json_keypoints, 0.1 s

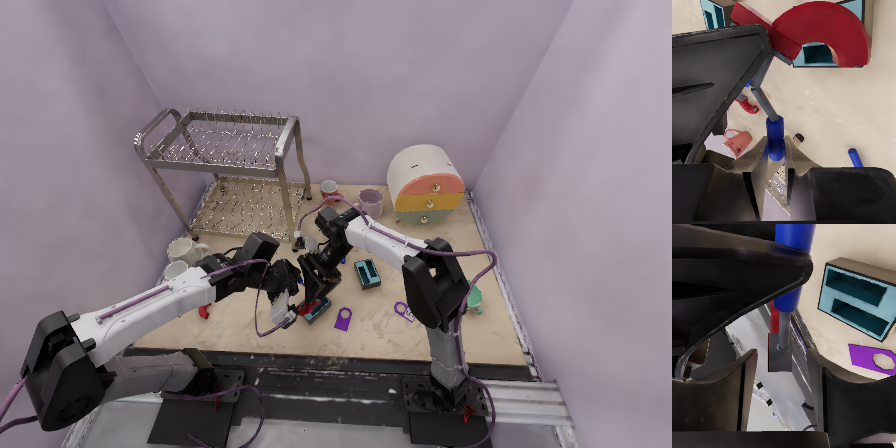R 199 33 132, -45 60 -66, 49 -46 -74, 49. L 257 87 138, 24 -56 -79, -38 70 -61, 15. Camera -91 -47 801, 63 4 -78, 4 -100 -1
{"right": {"points": [252.8, -39.2, 211.3, 182.1, 48.5, 157.3, 216.3, 17.0, 105.9]}, "left": {"points": [228.0, 154.6, 232.8, 250.2, 99.6, 127.1, 263.3, 75.3, 148.2]}}

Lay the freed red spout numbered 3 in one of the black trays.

{"right": {"points": [252.5, -39.8, 214.1, 182.3, 48.0, 160.0, 216.3, 17.0, 109.0]}, "left": {"points": [227.9, 154.7, 232.8, 253.0, 94.4, 131.6, 260.6, 80.5, 143.8]}}
